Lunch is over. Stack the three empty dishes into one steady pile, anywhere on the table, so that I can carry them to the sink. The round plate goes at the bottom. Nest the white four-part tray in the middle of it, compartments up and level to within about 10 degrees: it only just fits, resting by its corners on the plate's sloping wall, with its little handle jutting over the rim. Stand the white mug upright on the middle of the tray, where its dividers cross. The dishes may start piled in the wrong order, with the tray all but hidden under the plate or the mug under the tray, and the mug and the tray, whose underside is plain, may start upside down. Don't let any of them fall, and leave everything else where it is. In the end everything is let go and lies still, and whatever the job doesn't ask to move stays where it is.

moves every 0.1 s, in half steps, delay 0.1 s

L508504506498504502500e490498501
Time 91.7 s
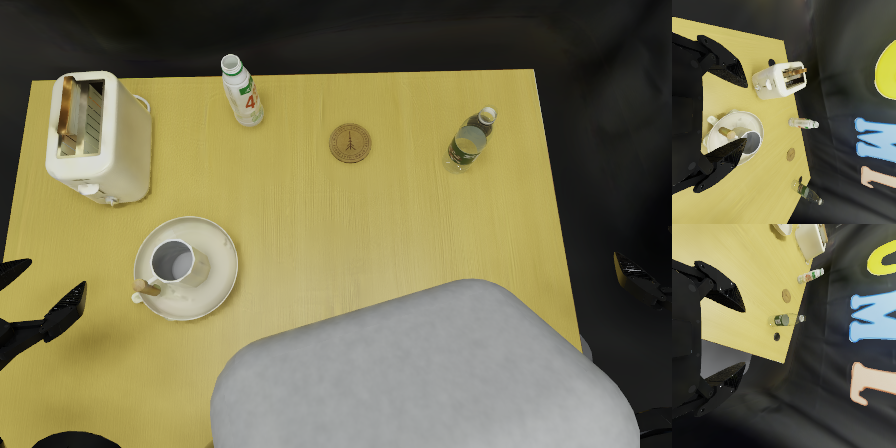C575 R617660286469557576591495540092e584644174 L395664277530558576593499464093e431643168

L531516522492516506500e466492506
L558532537483530513500e433484514
L584548539475542519500e411476523
L599560525471548520500e400466531
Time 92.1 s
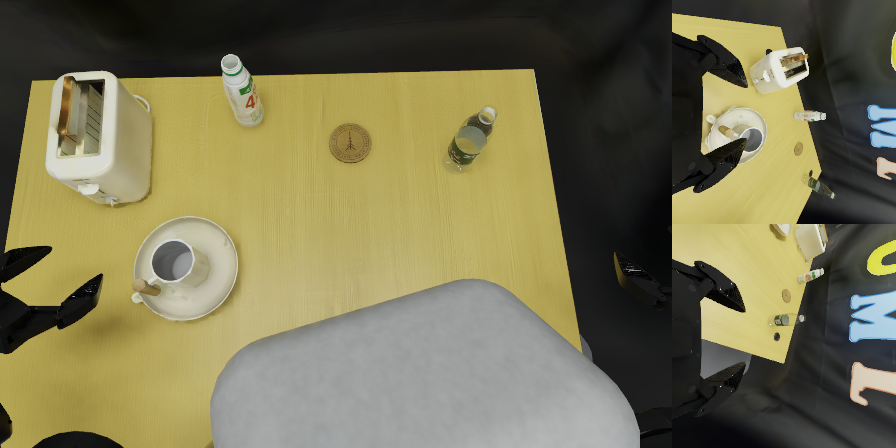C575 R617660286469557576591495540092e584644174 L402668282535566566587501452093e423641170

L598570505469550522500e404460533
L583572485471546524500e414458535
L566560474475538519500e434464530
L539540476483524511500e459476520
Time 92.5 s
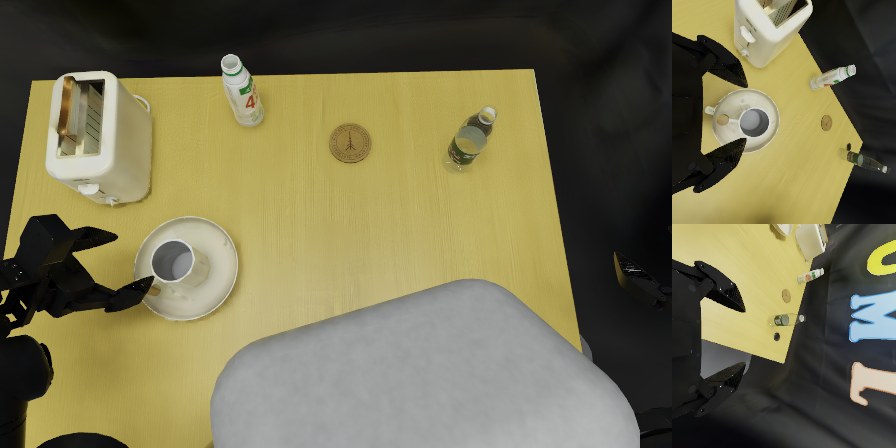C575 R617660286469557576591495540092e584644174 L419681283540583539568502427093e405634176

L517518489494510506500e483490509
L504506496
hold
hold
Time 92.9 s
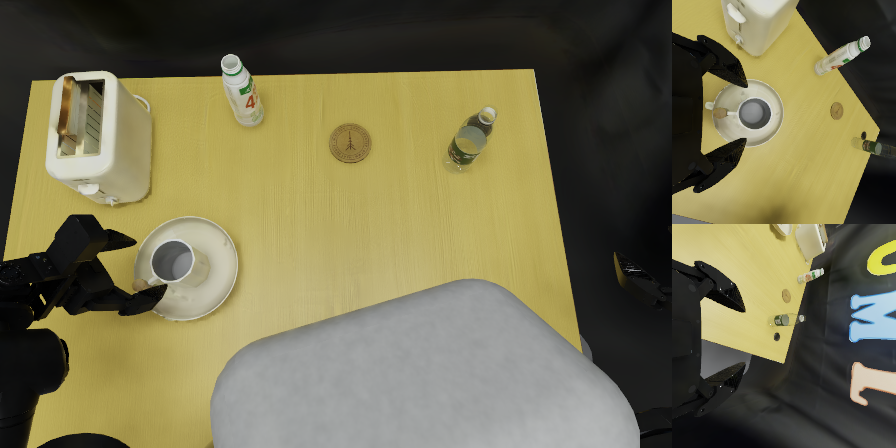C575 R617660286469557576591495540092e584644174 L422685281539587532562500422093e401632178

hold
L502508500
L504514502
L506524502
L506528504
L506530504
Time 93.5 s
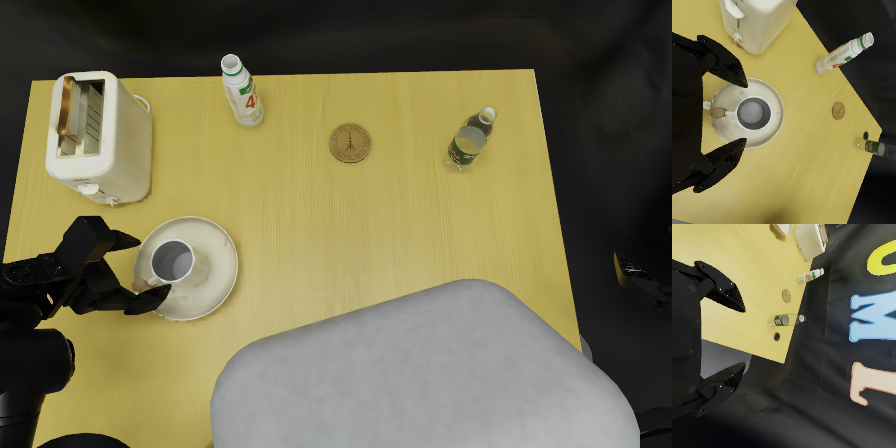C575 R617660286469557576591495540092e584644174 L423688281539587532562501422093e401632178

L504522502
L504520502
L504520504
L506522504
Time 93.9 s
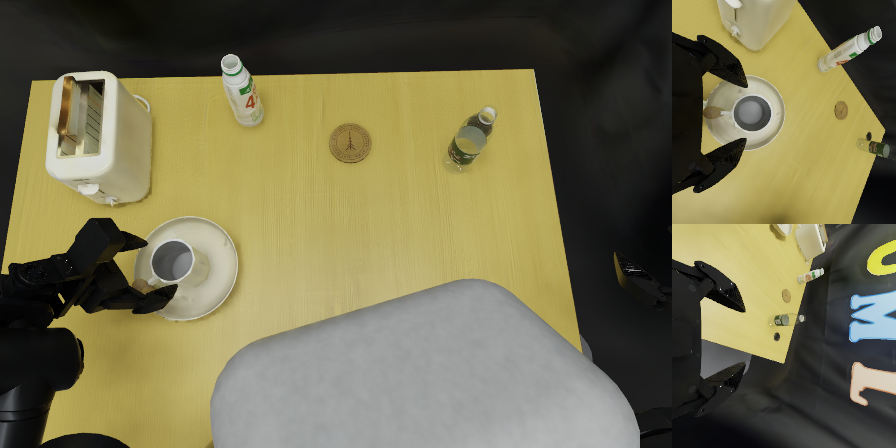C575 R617660286469557576591495540092e584644174 L424693282539587532562501422093e402633179

L504520504
L504518502
L502514502
L502514502
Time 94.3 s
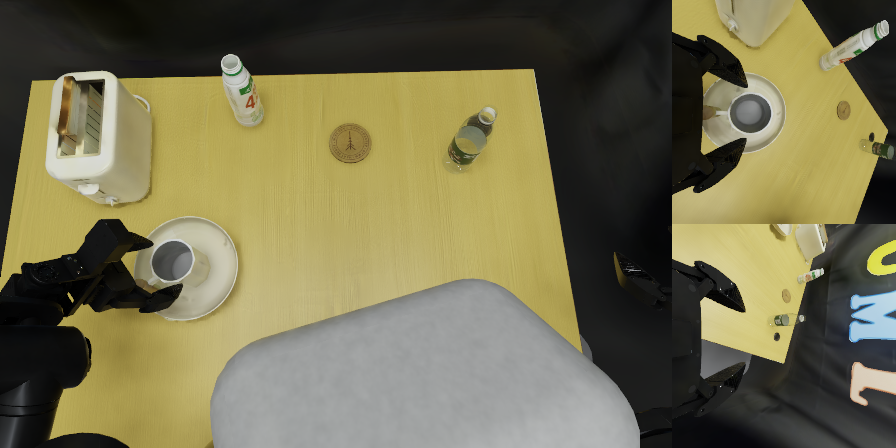C575 R617660286469557576591495540092e584644174 L425696282539587531562501422093e403634179

L502514504
L502512502
L502510502
L502510502
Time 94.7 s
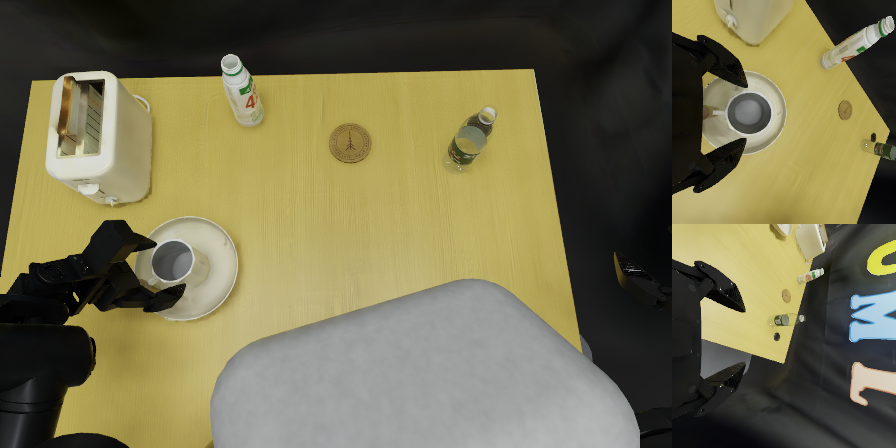C575 R617660286469557576591495540092e584644174 L425699283539587531562501422093e404635180

L502510502
L502510502
L502508502
L502508502
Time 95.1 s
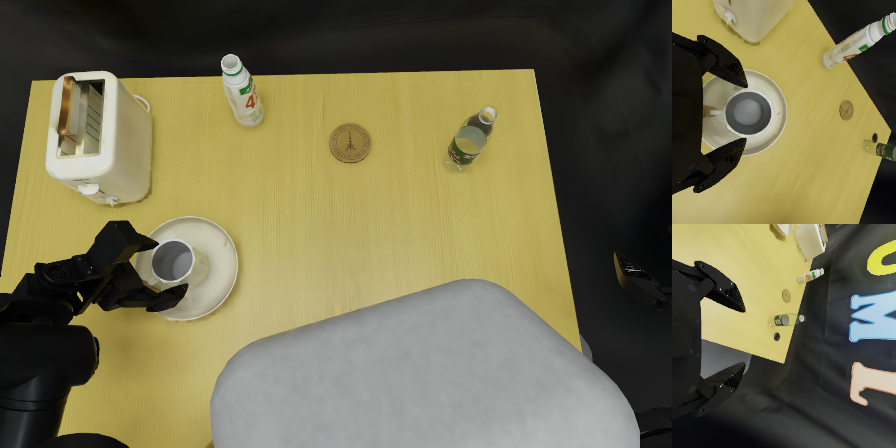C575 R617660286469557576591495540092e584644174 L426701283539587531562501422093e404635180

L500508504
L500508502
L500506502
L502508502
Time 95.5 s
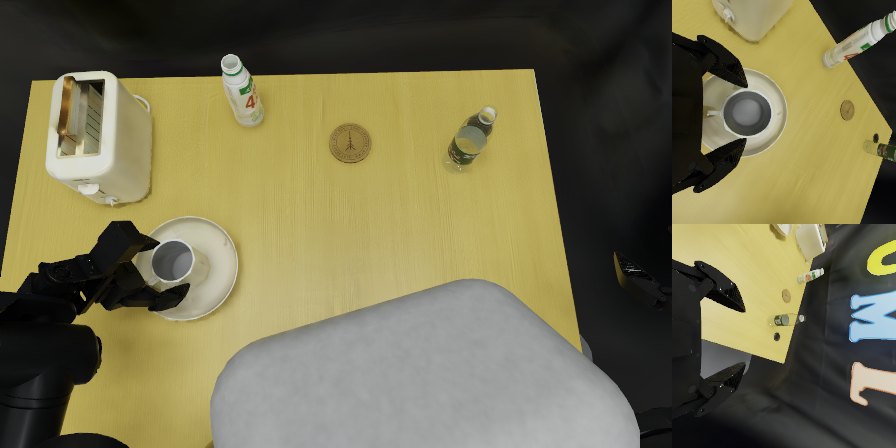C575 R617660286469557576591495540092e584644174 L426702283539587531562501422093e404636180

L502508502
L502508502
L500508502
L500506502
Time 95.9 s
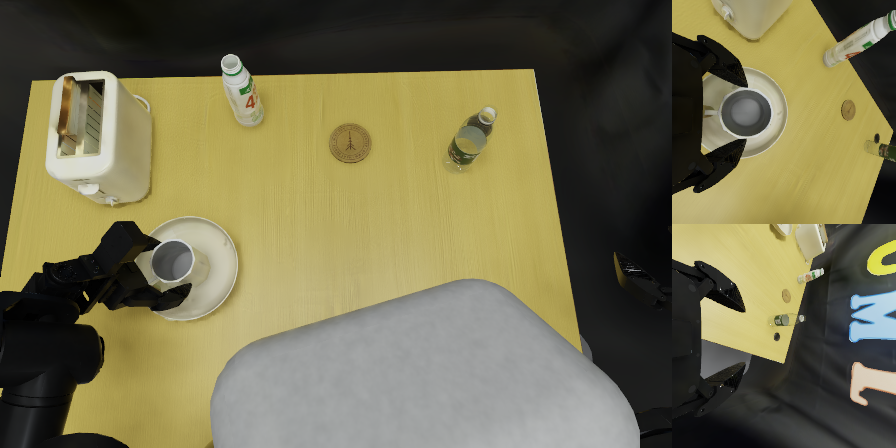C575 R617660286469557576591495540092e584644174 L426703283539587531562501422093e404636180

hold
hold
hold
hold
L500500500500502500460
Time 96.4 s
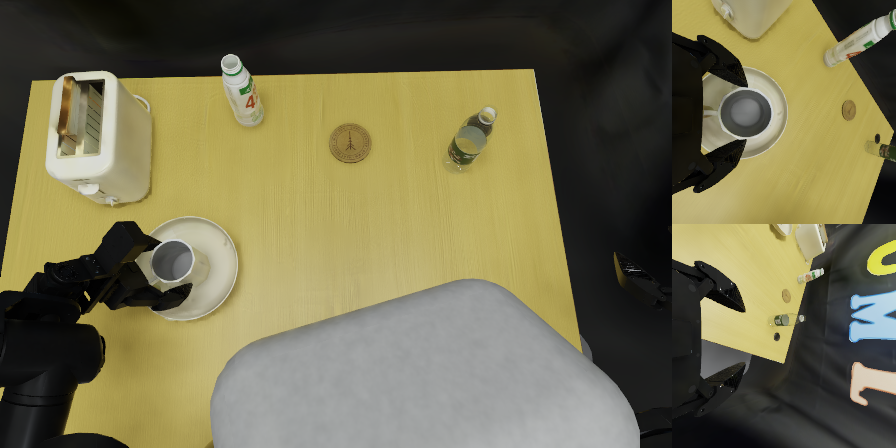C575 R617660286469557576591495540092e584644174 L426704283539587531562501422093e404636181

L500500500500502500460
L500500500498500500460
L500500500498500500460
L500500500500500500460
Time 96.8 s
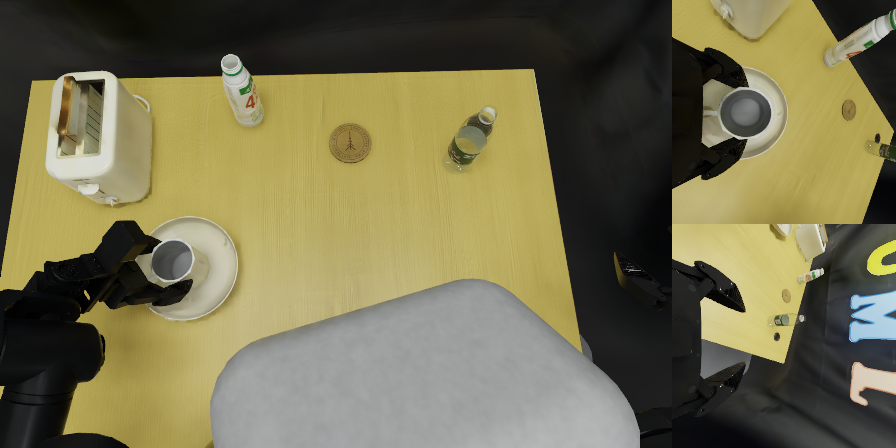C575 R617660286469557576591495540092e584644174 L426704284539587531562500421080e404636181

L500500500500500500460
hold
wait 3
L500492500
L500484500
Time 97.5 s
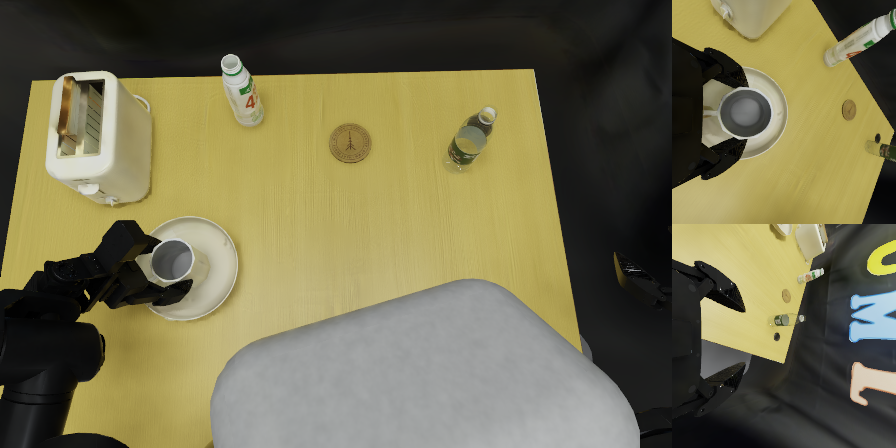C575 R617660286469557576591495540092e584644174 L426704283539587531562500422080e404636181

L500472502
L500468502
L502466502
L502472502
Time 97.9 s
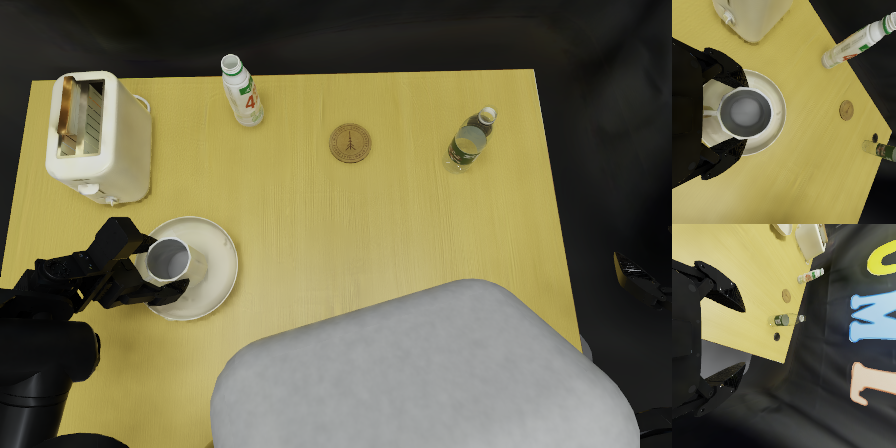C575 R617660286469557576591495540092e584644174 L426699283539587531562500422080e403635181

L498472502
L492470500
L488468499
L492478500
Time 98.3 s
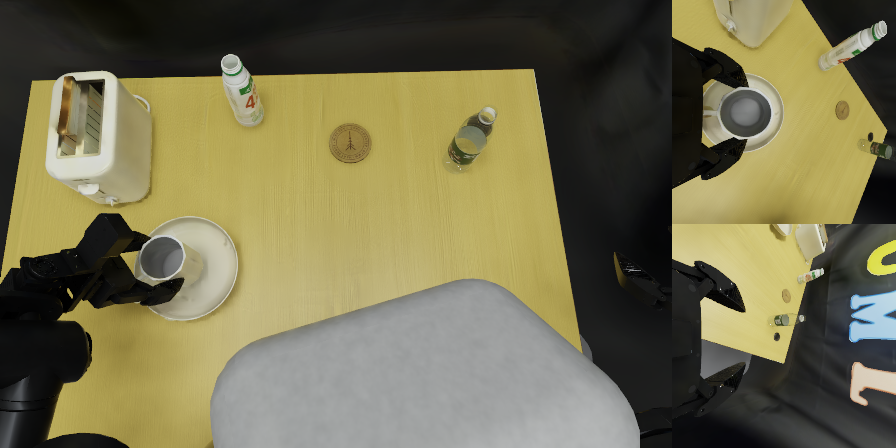C575 R617660286469557576591495540092e584644174 L425694283539587530562500422080e402634181

L486484497
L480486493
L472486494
L474488495
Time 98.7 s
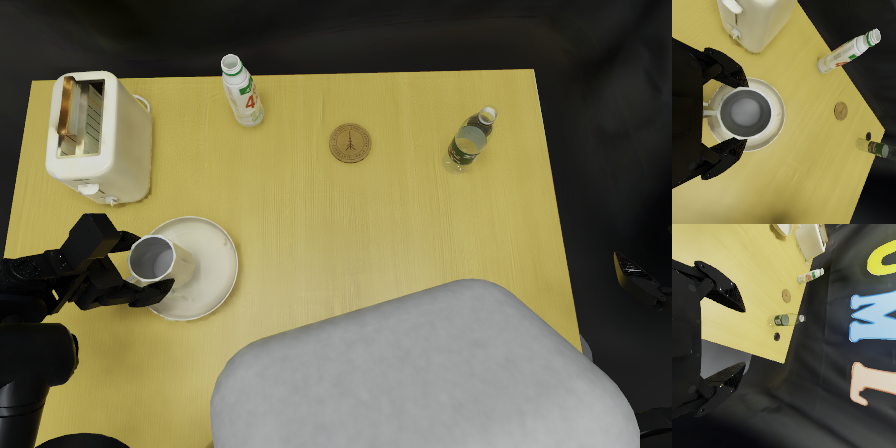C575 R617660286469557576591495540092e584644174 L422691282539587531562500421080e401633180

L474490493
L474490493
L472492492
L472490492
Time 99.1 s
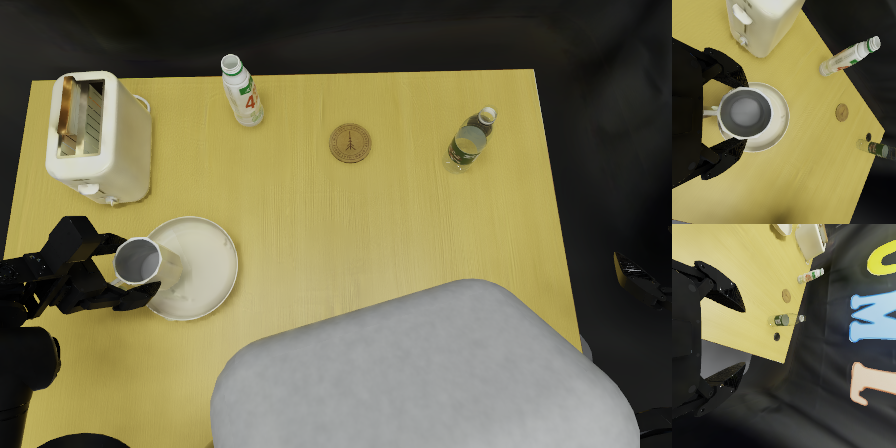C575 R617660286469557576591495540092e584644174 L417689281539587531562500421080e401632178

L482494495
L482494495
L478492493
L470490492
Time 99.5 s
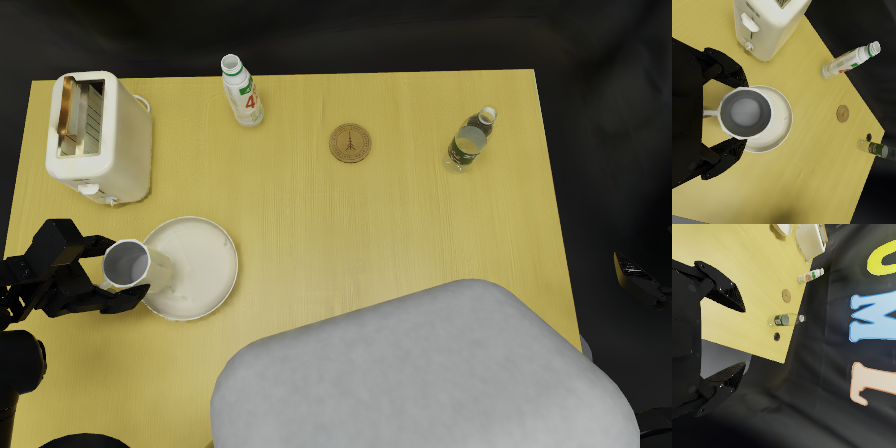C575 R617660286469557576591495540092e584644174 L413687279539587531562500421080e401631177

L470490492
L472492492
L474492495
L476492495
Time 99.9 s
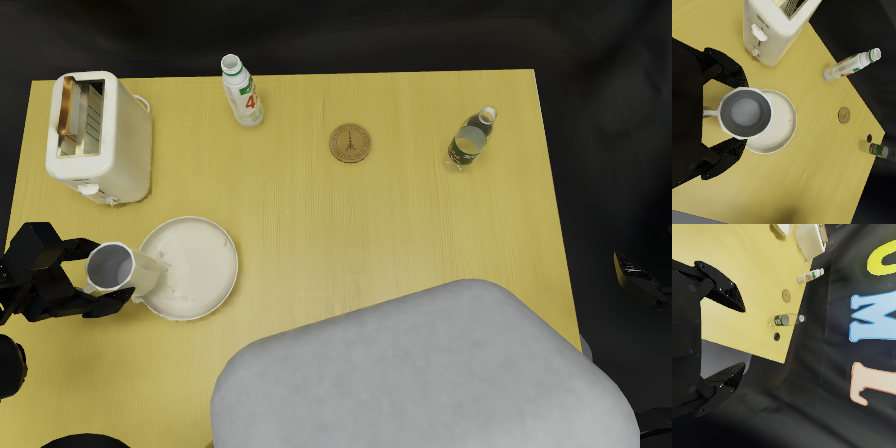C575 R617660286469557576591495540092e584644174 L407686278539587531562500421080e400629176

L480492495
L482492495
L486494495
L486496497
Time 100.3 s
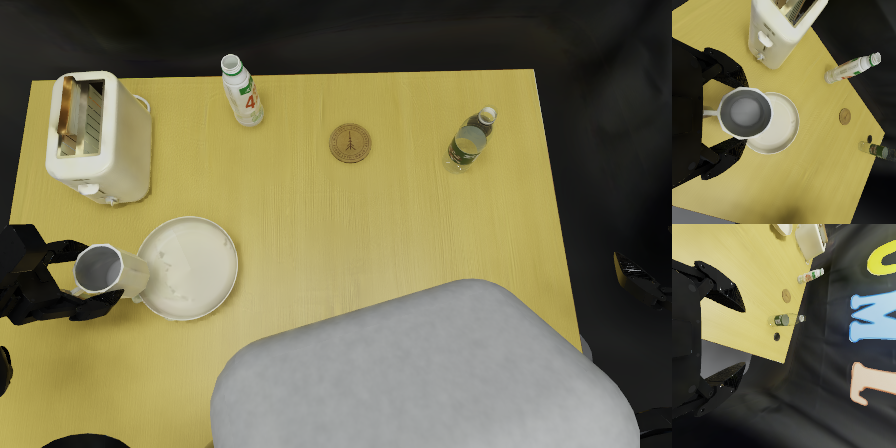C575 R617660286469557576591495540092e584644174 L404684277539587531562500421080e400629175

L488496497
L488494495
L488494495
L488496497
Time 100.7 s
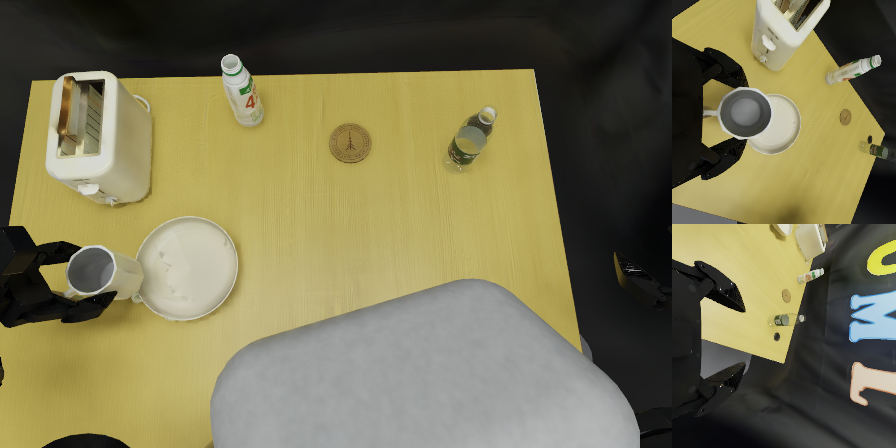C575 R617660286469557576591495540092e584644174 L401684276539587531562500421080e400628175

L490496497
L492496498
L492496498
L492498498
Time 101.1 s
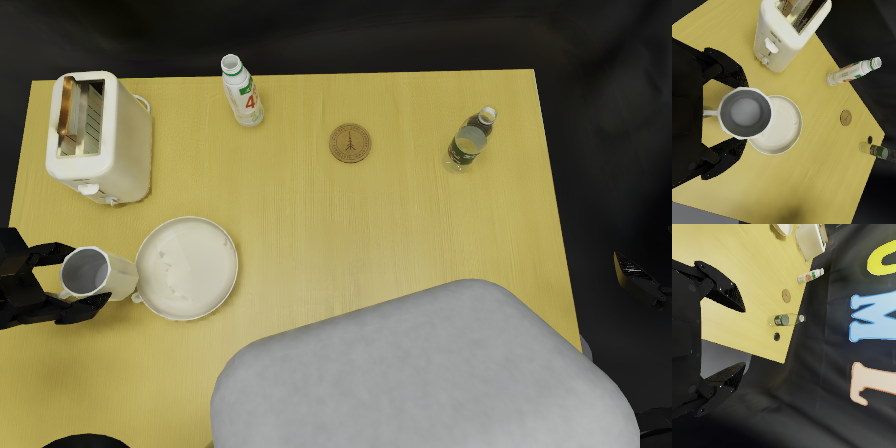C575 R617660286469557576591495540092e584644174 L399683276539587531562500422080e400628175

L492496500
L494496500
L494496500
L494496498
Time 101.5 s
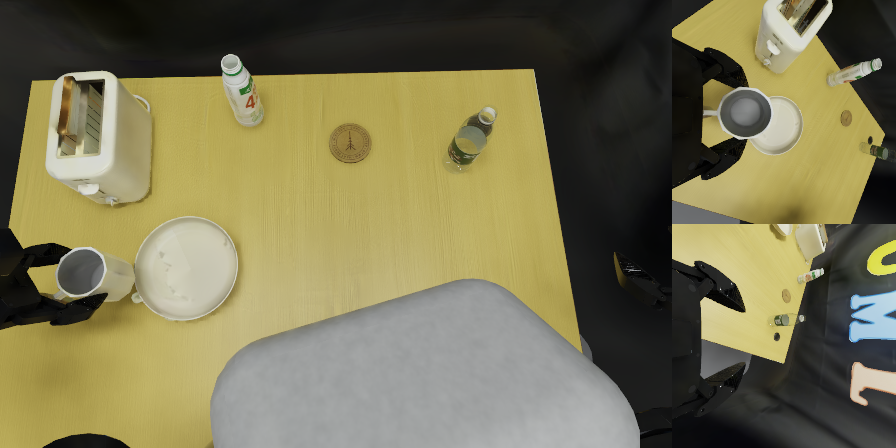C575 R617660286469557576591495540092e584644174 L398683275539587531562500422080e399628175

L492496498
L492496498
L492496498e492488496
L494496498e492486496
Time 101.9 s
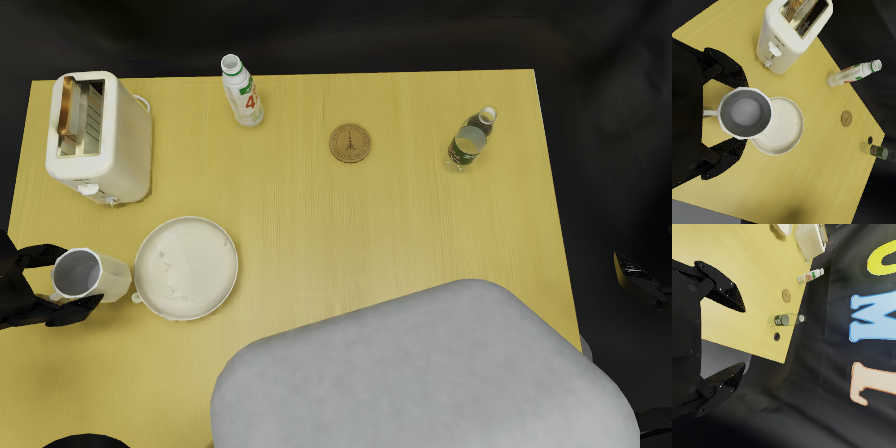C575 R617660286469557576591495540092e584644174 L397682275539587531562500422080e399627174

L494498500
hold
hold
hold
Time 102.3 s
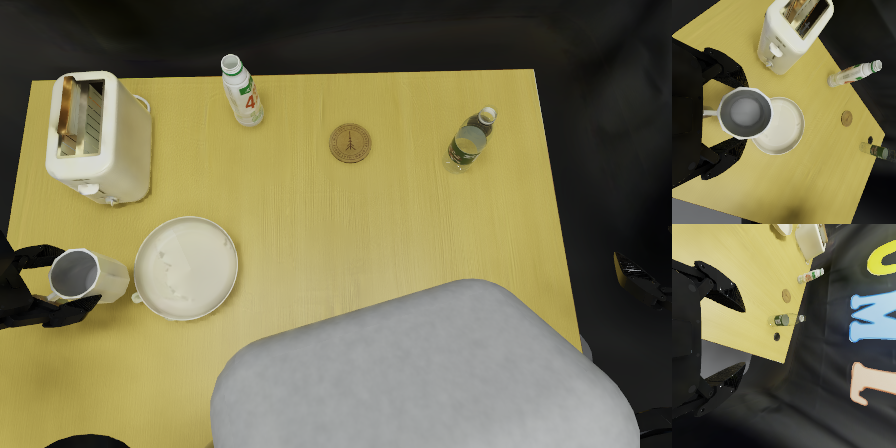C575 R617660286469557576591495540092e584644174 L396682275539587531562500421080e398626174

hold
R494502506e500500500
R473504521504496502500e502498498
R442508541508490506500e502498498
R411514553511486513500e504496496
R382516562513484517500e504496494
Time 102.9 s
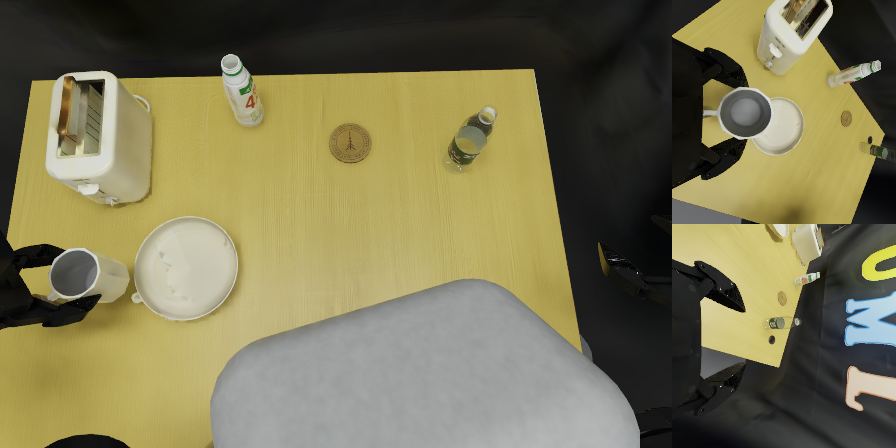C575 R609660292465552578590496543092e585644174 L396682275539587531562500421080e398626174

R361518558513486523500e504494492
R341514553512486529500e504494492
R332512541508488534500e505492490
R330508527504494538500e505492490
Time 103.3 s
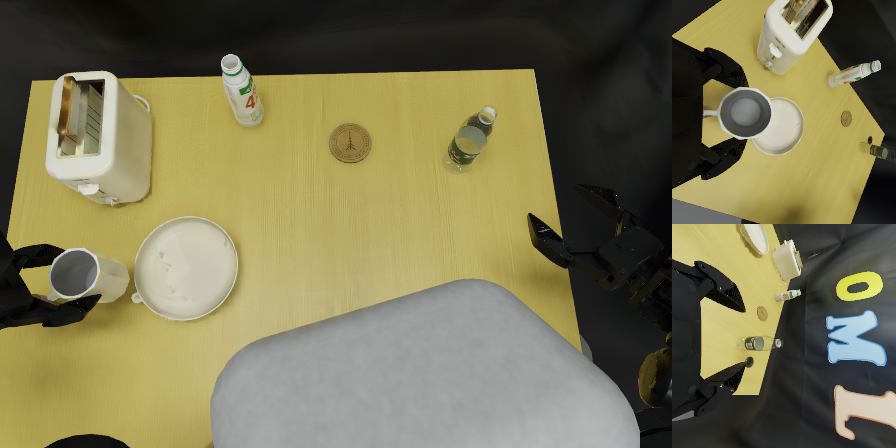C575 R581662305451536579586506551092e585643173 L396682275539587531562500421080e398626174

R337508513500498540500e501490488
R346508498494500542500e501492488
R364510489488502539500e501492488
R385512482486502535500e501492488
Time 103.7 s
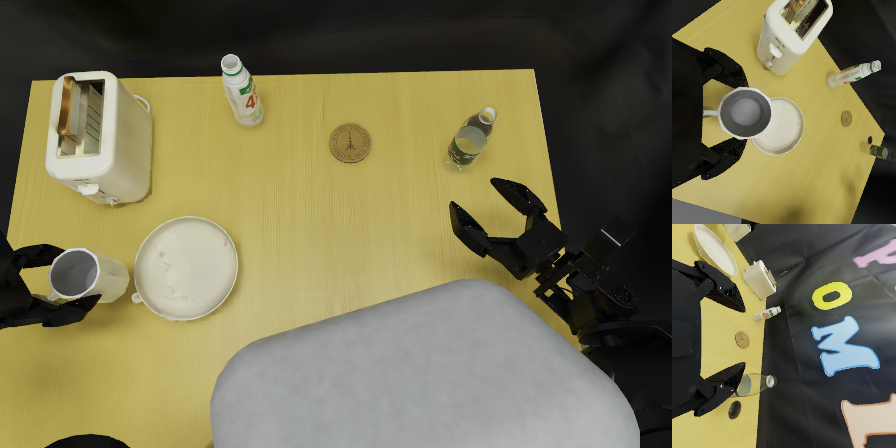C575 R550663308444521580581531549092e586641171 L396682275539587531562500421080e398626174

R407510479486502529500e501492490
R431512478487502521500e501492490
R459508484491502514500e500494494
R482504493496500506500e500498496
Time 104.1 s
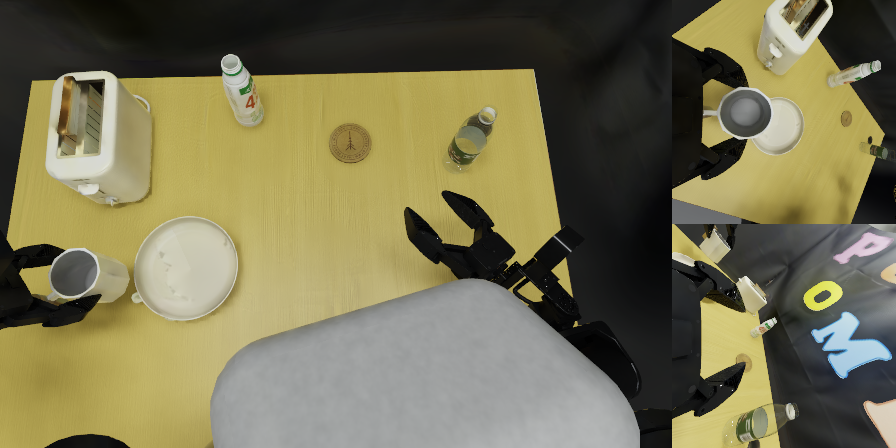C575 R534664305442517580575550544092e585640169 L396682275539587531562500421080e398626174

R496502498
hold
hold
hold
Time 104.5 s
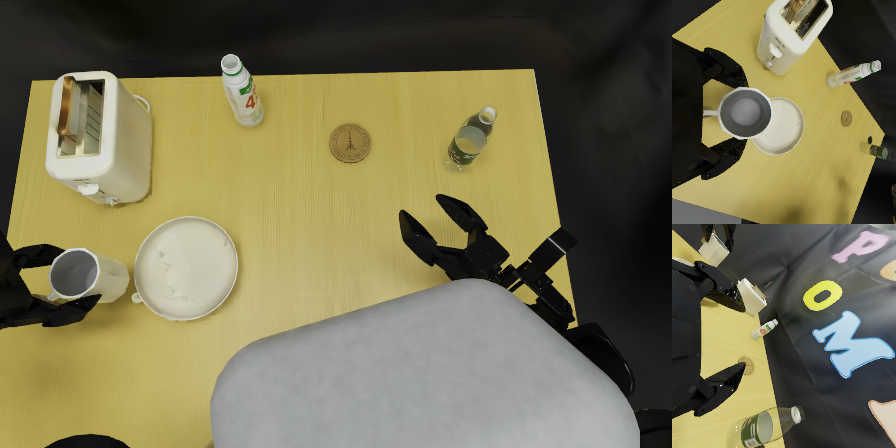C575 R533665304442517579574551543092e585640169 L396682275539587531562500421080e398626174

R496502504500502502500e498502502
R483506513496502506500e493512512
R463514522491504510500e488524527
R442518535489504513500e484534541
R416524537485502517500e479540555
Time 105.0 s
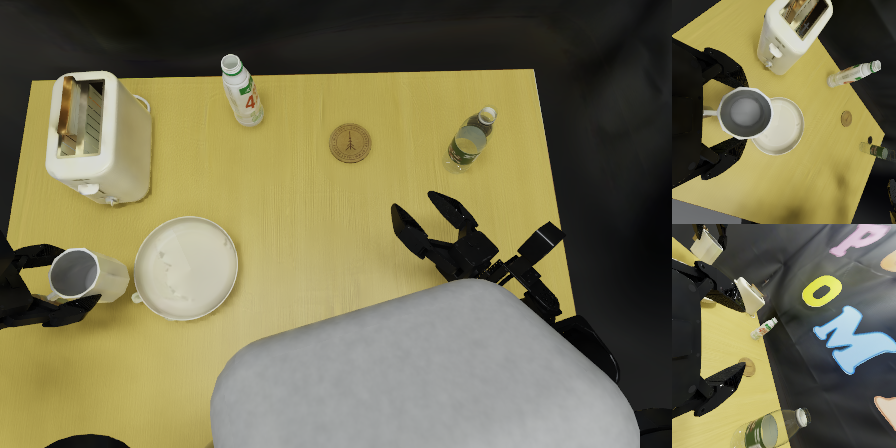C575 R528667308443518580573556539092e584643173 L396682275539587531562500421080e398626174

R392526540481498517500e474546569
R366526533477494515500e471546583
R344524523475490511500e469544592
R327524507476482505500e466538600
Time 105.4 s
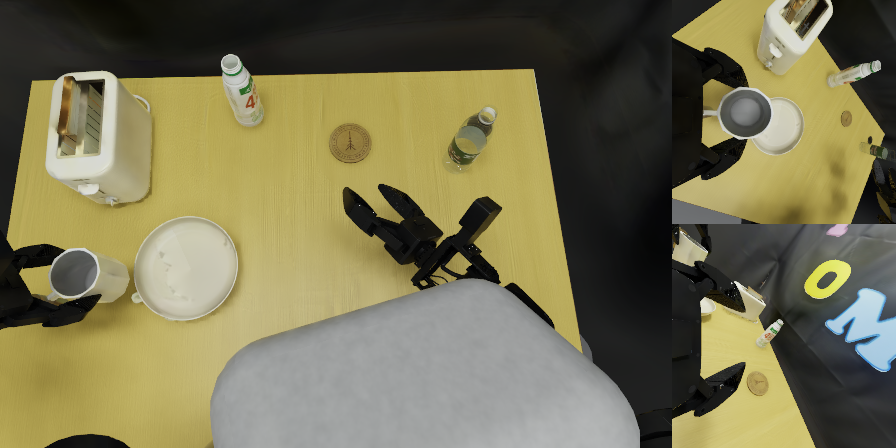C575 R506674315441525576567569529092e579651187 L396682275539587531562500421080e398626174

R318524488476476499500e464532608
R321526470479472489500e464524612
R332530451483470479500e464514612
R355534440487468473500e466504610
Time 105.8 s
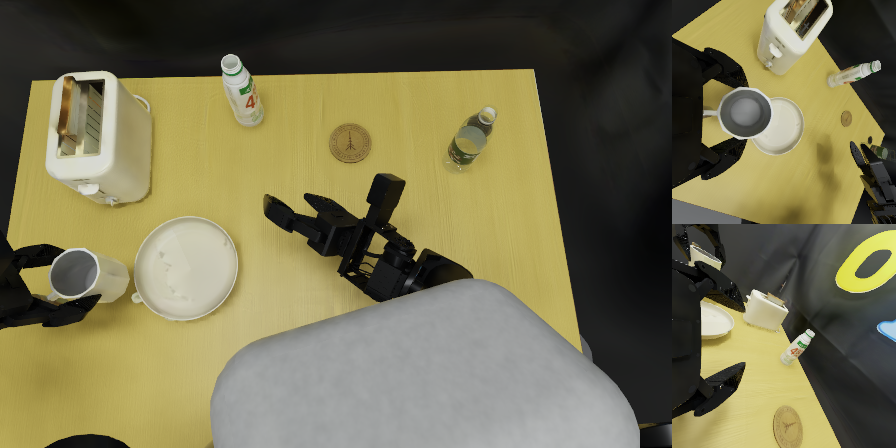C575 R472682311432542560566570526092e572657208 L396682275539587531562500421080e398626174

R381542433492468466500e468496606
R413548437496470460500e470488603
R441548443502472458500e473484593
R470548456506476458500e476480581
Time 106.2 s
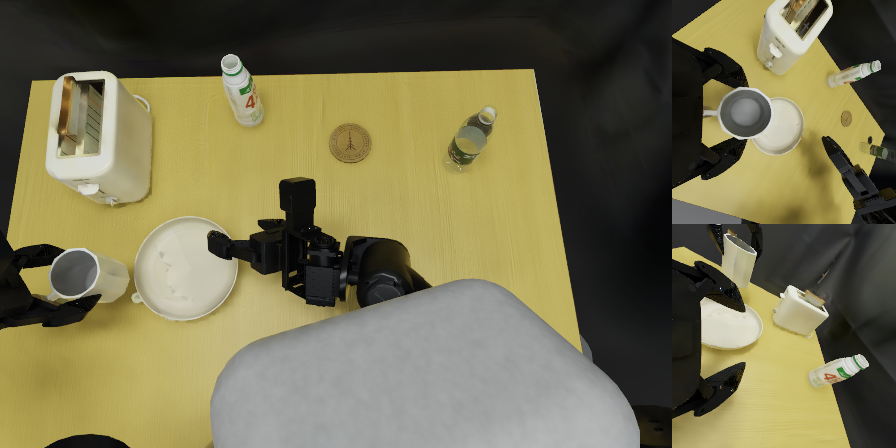C575 R451692298435563543576554536092e566656228 L396682275539587531562500421080e398626174

R490546469508480462500e480480567
R501538482508484468500e483480555
R507528488507488474500e488484539
R504514496505494484500e491490524
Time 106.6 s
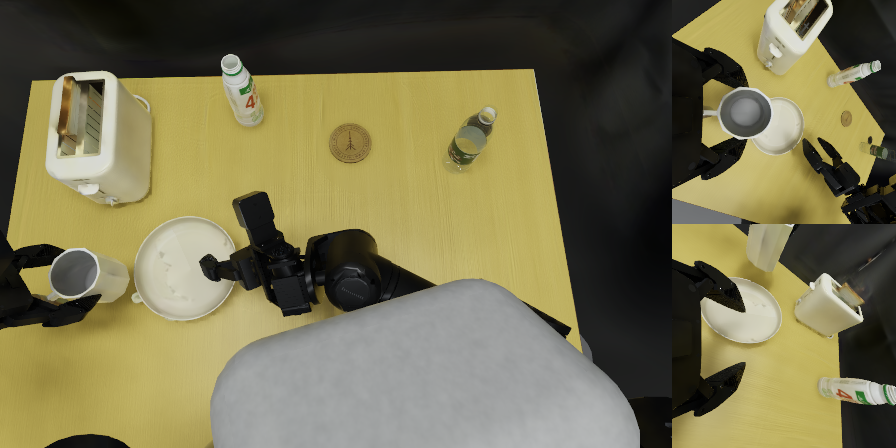C575 R450701292448576539582531548092e563653240 L396682275539587531562500421080e398626174

R498504498502498494500e495496510
hold
hold
hold
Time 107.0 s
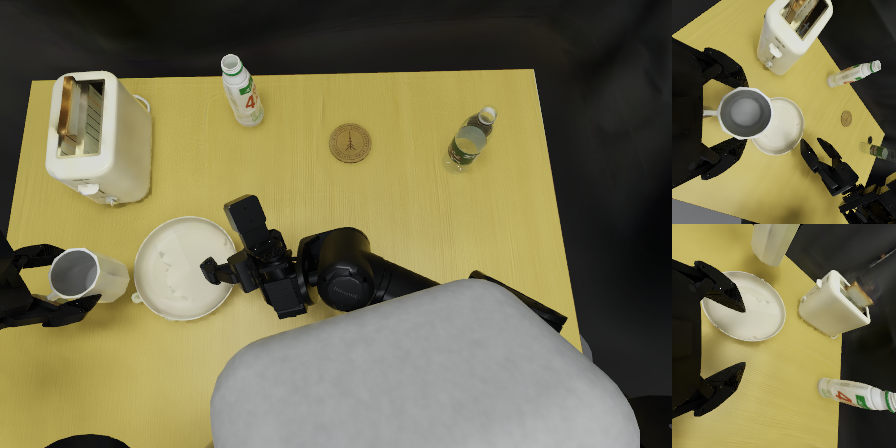C575 R450702292451578539582527550092e562651244 L396682275539587531562500421080e398626174

hold
R490516505e495496510
R475548521498498502500e484486529
R472572537500498500500e476476545
R486562541e478478539
R497530520e489488519
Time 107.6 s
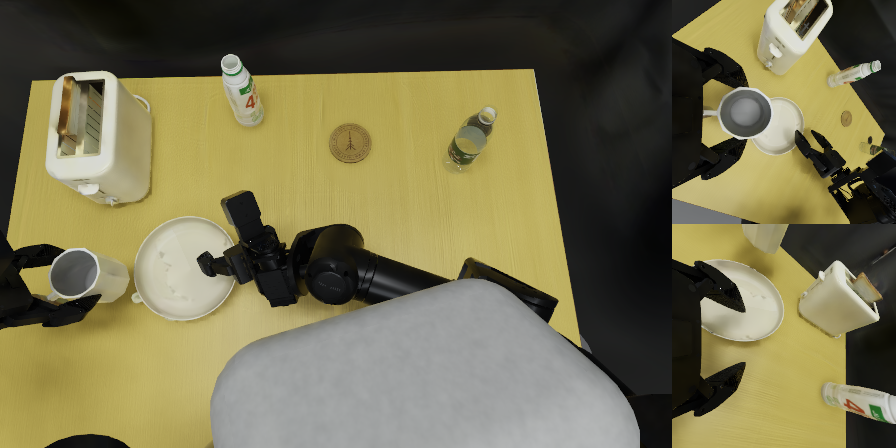C575 R446711297450578539582528550092e559649248 L396682275539587531562500421080e398626174

R498506504
hold
hold
hold
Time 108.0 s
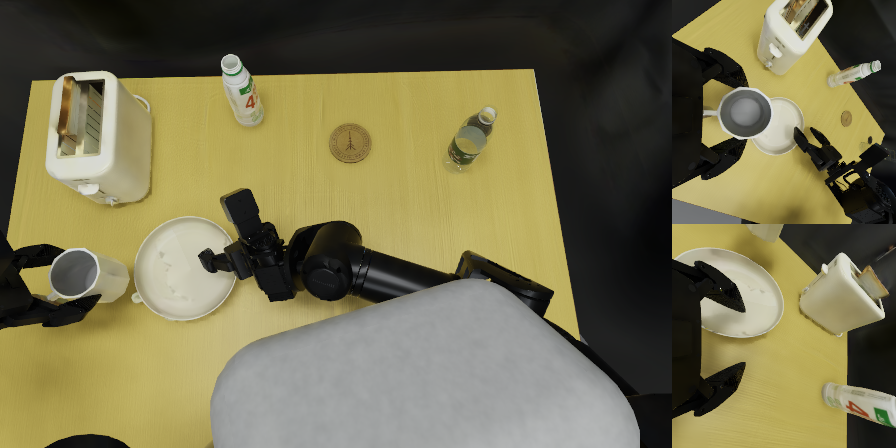C575 R445713298451578539582527550092e558648250 L396682275539587531562500421080e398626174

R500500500500500500460
R500500500500500500460
R500500500500500500460
R500500500500500500460
